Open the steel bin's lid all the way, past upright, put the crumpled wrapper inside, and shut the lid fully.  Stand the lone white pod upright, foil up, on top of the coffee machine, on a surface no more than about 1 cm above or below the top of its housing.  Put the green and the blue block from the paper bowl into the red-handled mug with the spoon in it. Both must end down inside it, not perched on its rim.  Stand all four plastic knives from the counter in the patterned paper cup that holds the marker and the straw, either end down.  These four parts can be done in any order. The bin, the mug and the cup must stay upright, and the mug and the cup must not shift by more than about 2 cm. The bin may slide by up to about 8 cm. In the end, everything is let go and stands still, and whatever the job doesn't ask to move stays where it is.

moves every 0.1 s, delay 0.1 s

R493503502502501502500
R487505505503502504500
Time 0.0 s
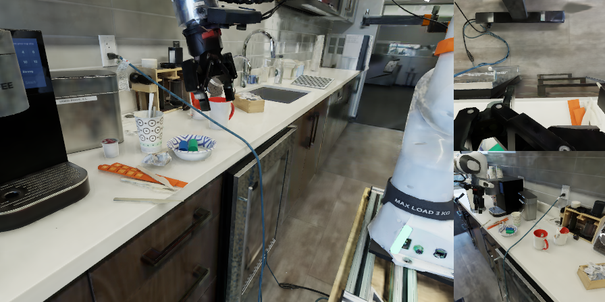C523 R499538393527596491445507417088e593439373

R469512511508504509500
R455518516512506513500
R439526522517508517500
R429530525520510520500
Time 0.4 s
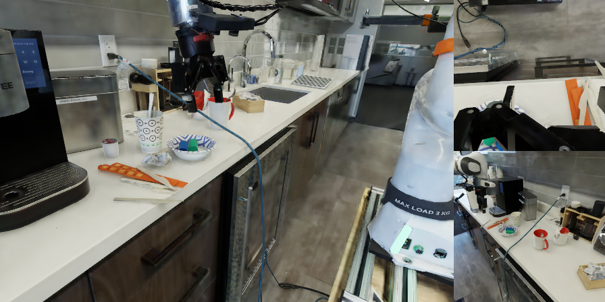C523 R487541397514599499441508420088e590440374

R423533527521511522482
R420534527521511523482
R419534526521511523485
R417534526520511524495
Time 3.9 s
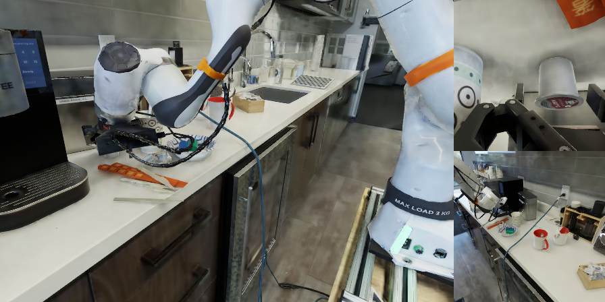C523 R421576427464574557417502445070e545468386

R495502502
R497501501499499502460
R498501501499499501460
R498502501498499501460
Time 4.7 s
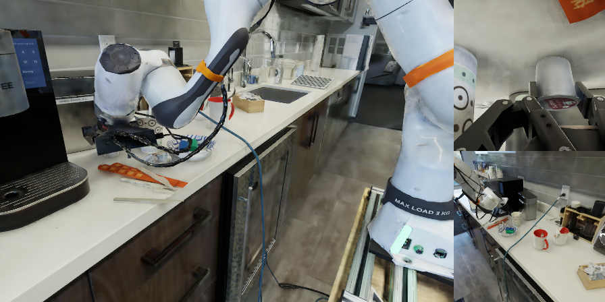C523 R420577428463574556417500444044e544469387

R500502498500500500460
R500502498
R500502498
R500502498
R501502499
R501495499
R501488499
R501472500
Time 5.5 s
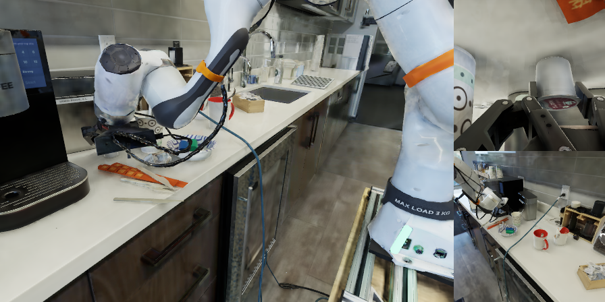C523 R419577427462574555417500444044e544469387

R502456501
R504451502
R507451503
R510464503501501497490
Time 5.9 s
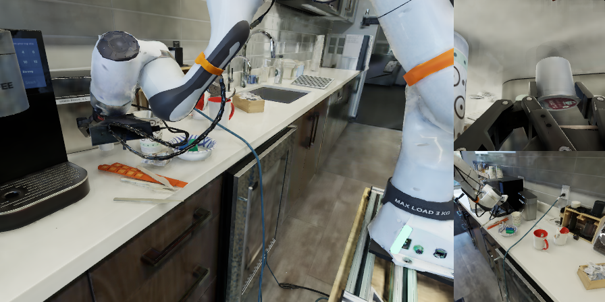C523 R417568427460574555417497444044e546467387

R512478502501501496490
R514488502501501495490
R514492502501501495490
R514492502501501496490
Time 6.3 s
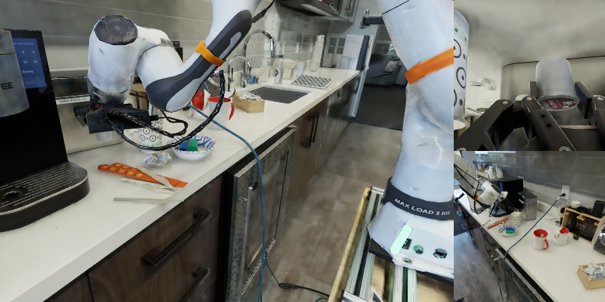C523 R416564427460573555417497444044e548465387

R513492501501501496490
R512492501501501497490
R510492500
R507494499
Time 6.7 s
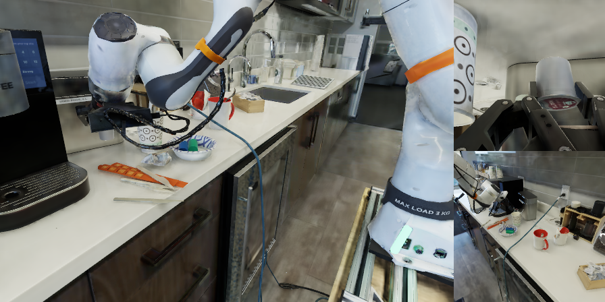C523 R418563427462574555417499444044e548464387

R504497499
hold
R499502499
R498502500
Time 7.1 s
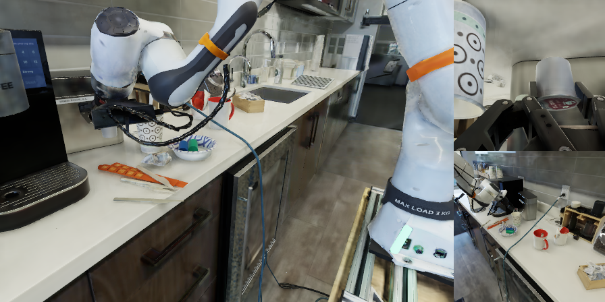C523 R420562427463574556417500445044e550462386

R497502500
R497501500
R497501500
R497501500
R497501501
R497501501
R497501502
R497501502
R499495500500499500490
R500488498500498500490
R504471494500495500490
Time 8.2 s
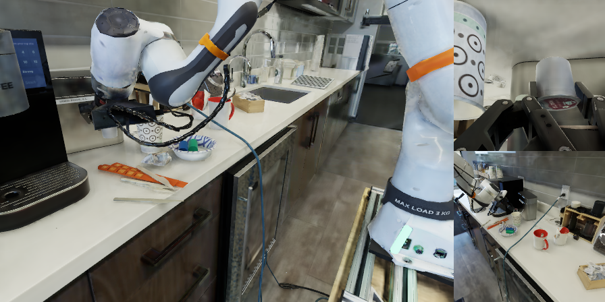C523 R420562427463574556417500444044e550462386

R509455491500493500490
R515434486499490500490
R522421481499488500490
R527415478499486500490
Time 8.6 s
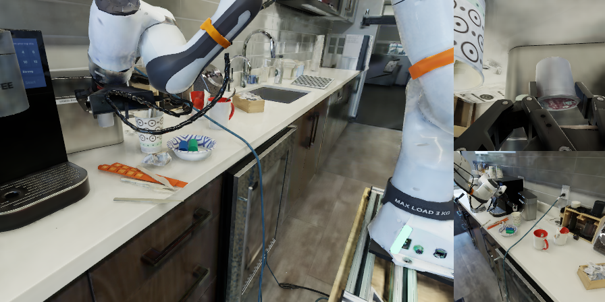C523 R420547425459574554420500440044e556457385

R529413477500485499490
R526415476500485499490
R522418475500485499490
R512422474500486499490
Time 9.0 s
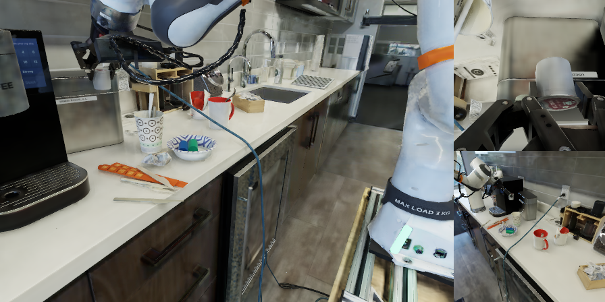C523 R423520418452574547429499430044e569448381

R504425474501486499490
R489433472501486498490
R474438471502487498490
R455451470502487498490
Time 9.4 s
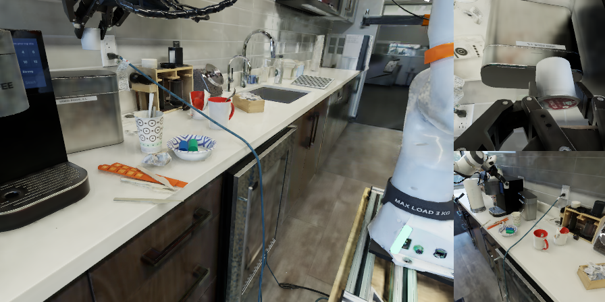C523 R423501410447574541437498422044e575445379

R439463469501487498490
R427479468500487499490
R419491468500487499490
R425501474499489499490
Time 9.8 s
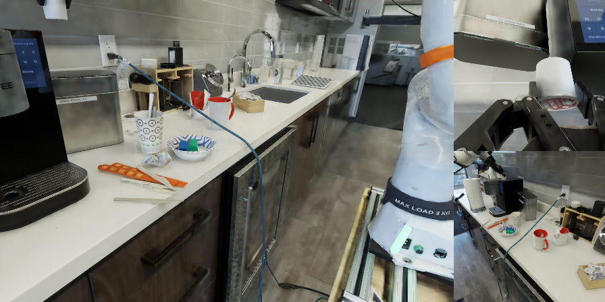C523 R410489400443574536447500415044e567449379

R433506479499491499490
R450510490500494500490
R465511497500496500490
R478509503
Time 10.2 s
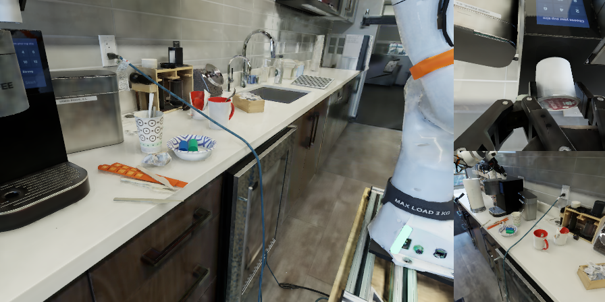C523 R392493391441575529455499411044e551460379

R487506506
R492502506
R495503505
R496503504
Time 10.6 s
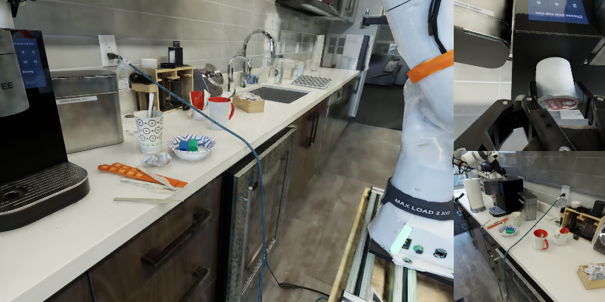C523 R390495392440575529455499411044e548463380

R496503504
R496503504502499500536
R496503504502499500536
R496503504502499500536
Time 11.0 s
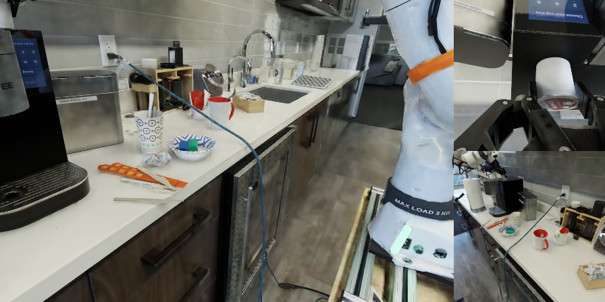C523 R390495392441575529456499410052e548464380

R497501503501500501529
R498496502501500501519
R499493501500500502510
R500493501
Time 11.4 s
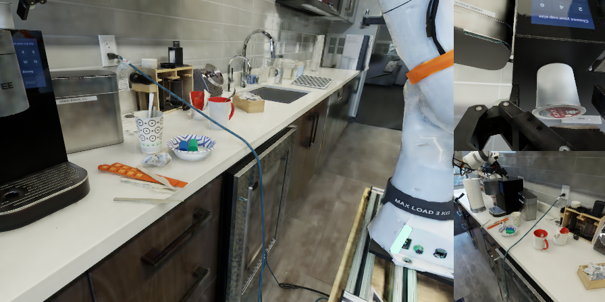C523 R389496393441575530456501410080e547465380

R500496501
R501498501
hold
hold
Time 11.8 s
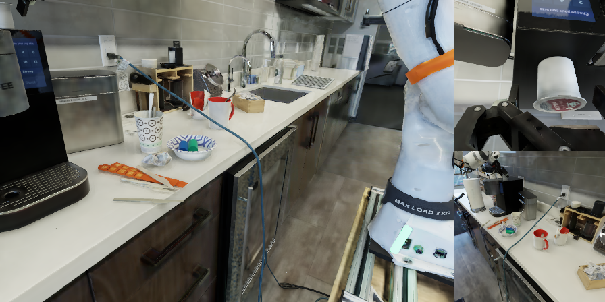C523 R389495393440574529456500410080e547465380

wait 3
R502501500
R502502500
R502502500
R502501500
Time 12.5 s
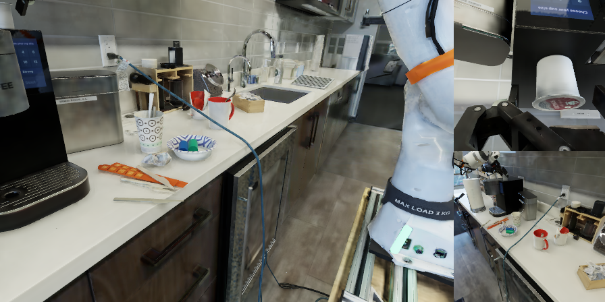C523 R389495393440574529456500410080e547464380

R502500500
R502499500
R502499500
R502499501
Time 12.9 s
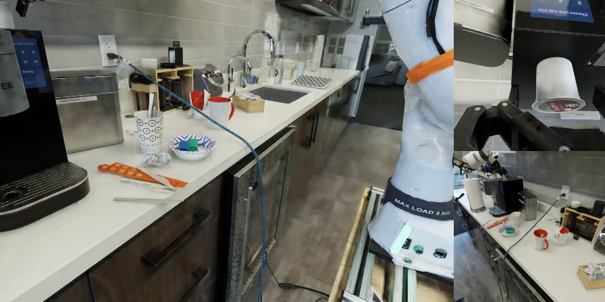C523 R389496393440574529456500410080e547464380

hold
hold
hold
hold
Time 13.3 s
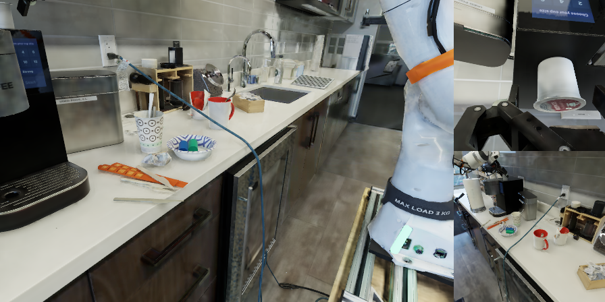C523 R389495393440574529456500410080e548464380

hold
R502497498
R505493497
R512484494
R520476490
R531469491
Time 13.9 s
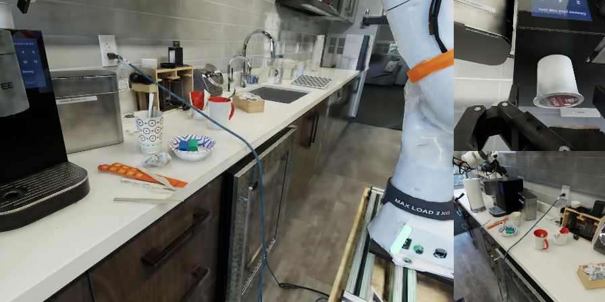C523 R391492392439574530456500410080e550461380

R541467492500501500500
R552478504501503500500
R560490515501505501500
R564514528502507504480
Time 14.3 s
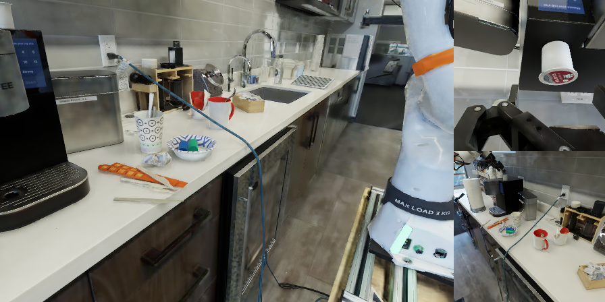C523 R399483392438572532455501411080e558454379

R567532538504508505480
R560553543505509506460
R553565542505509507463
R535573537505509507460
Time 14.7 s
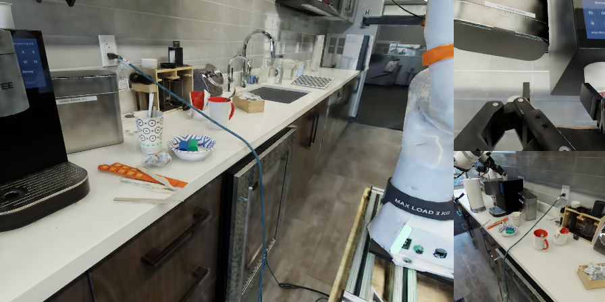C523 R416493405437565542446502416048e573445378

R518576533504509508462
R497574529504508508462
R478572528504508509471
R464564524504507509481
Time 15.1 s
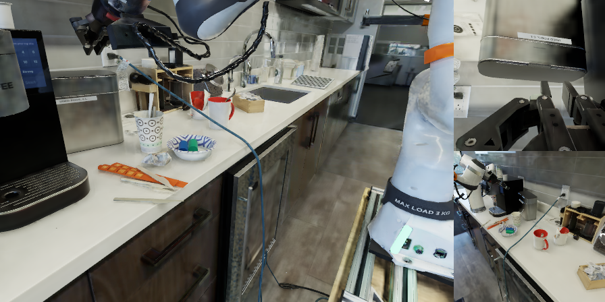C523 R423514415437559551439503421015e574445380

R454558521504507508490
R454541515503505507500
R456526512504505506500
R465509508504503505500
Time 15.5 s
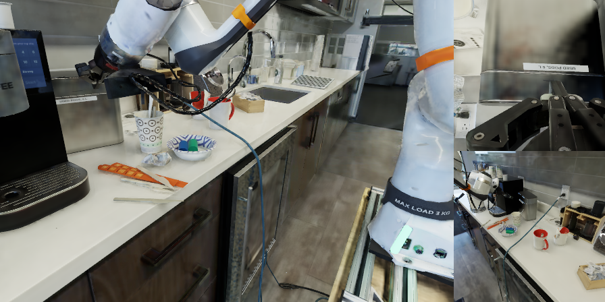C523 R417535421437554556434500425000e563452384

R472498505504502504500
R478492504503502503500
R482490504503502503500
R484492504503502502500
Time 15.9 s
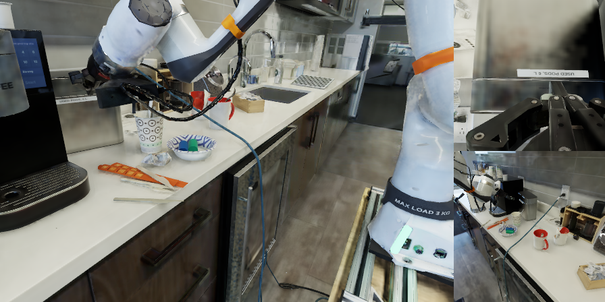C523 R413536421437553556433499426000e559455384

R485494503503502502500
R486496502502501502500
R489498501
R493499502
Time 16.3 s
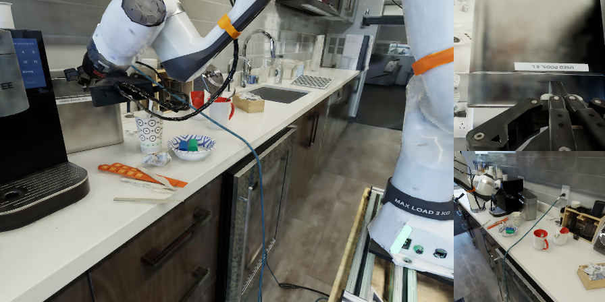C523 R410535422437551558432500427000e557456384

R497499502
hold
R502499500
R502499499
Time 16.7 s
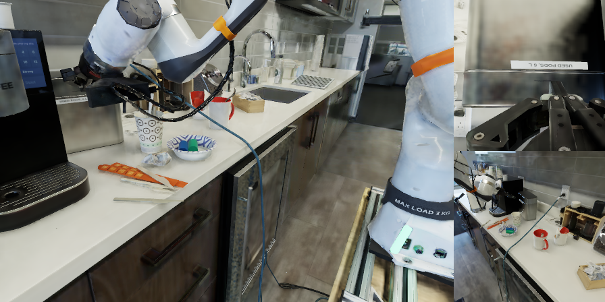C523 R409535422436550559432500427000e556457384

R503499499
R503499499
R503499499
R503499499
R503499499
R503499499
R503499499
R500500502
R497502506
R490504514
R483507521
R478507525
R473509526
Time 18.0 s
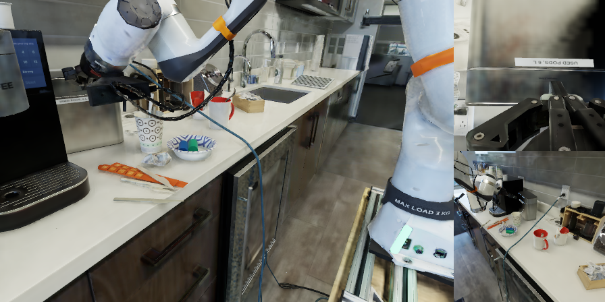C523 R409534425437549560431500428000e555457385

R473507521
R475505517499497498500
R478501512499497498500
R481498508499497498500
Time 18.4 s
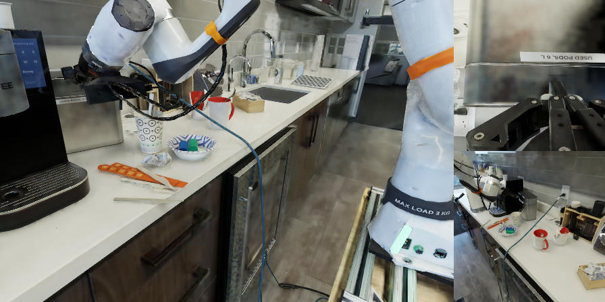C523 R404534432437549561431500428000e552461387

R484495506498498499500
R486494505498498499500
R486492506498498499500
R486491507498497498500
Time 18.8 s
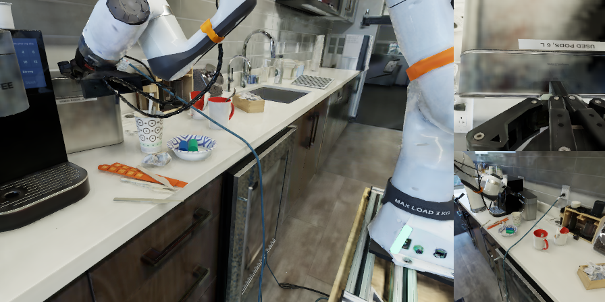C523 R402531433437548561430500428000e551462388

R484487510498497498500
R481483513498497499500
R476477516499494500500
R470473518500491501500
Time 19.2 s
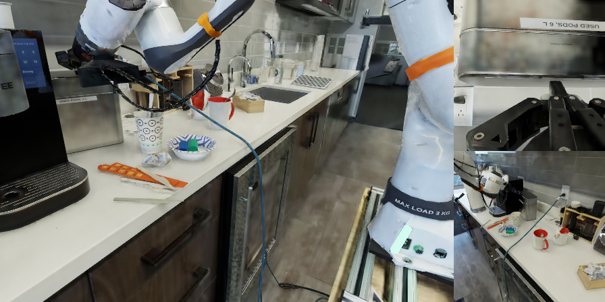C523 R400524436437548561431500428000e551462389

R464471522502488502500
R458470526503487504500
R452475529503485506500
R447481531504485507500
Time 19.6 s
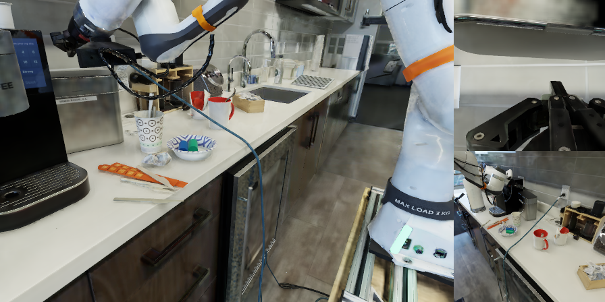C523 R394514441430544556438501422000e550465393

R444489533503484507500
R442495534503485507500
R449499530502487507500
R457501527502490507500
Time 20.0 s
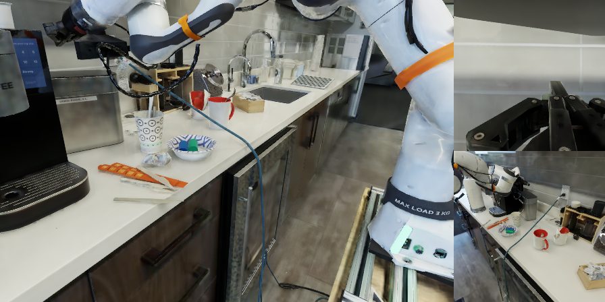C523 R380509449421539546450501413000e543478400

R470501521501493506500
R480499516501496505500
R487496511501498504500
R492495509500498503500
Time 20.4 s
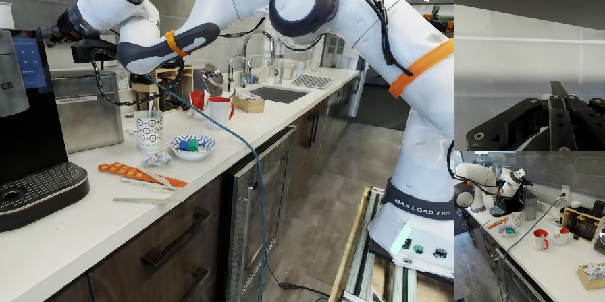C523 R374511452418536543454501411000e538490404

R494496507500498503500
R495498507
R496499507
R498499506
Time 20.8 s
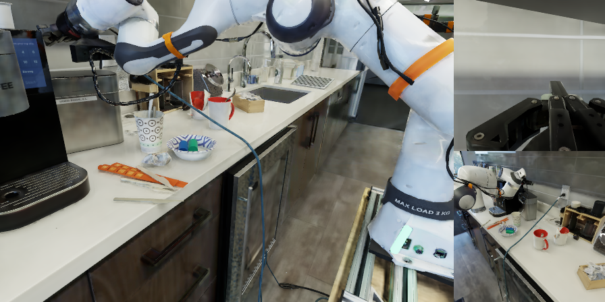C523 R373510453417535542455500411000e537493405

R499498504
R499497501
R500497499
R500498497
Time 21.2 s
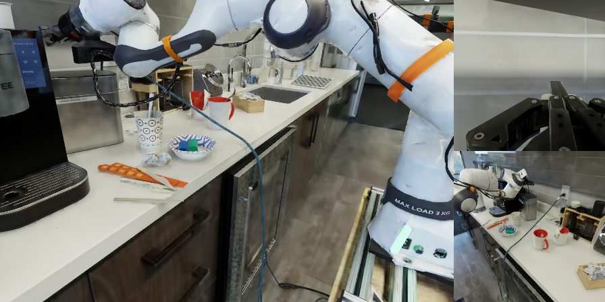C523 R373510455416534542455500410000e536495405

R501500498
R501501498
R501501499
R501501499
R501501499
R501501499
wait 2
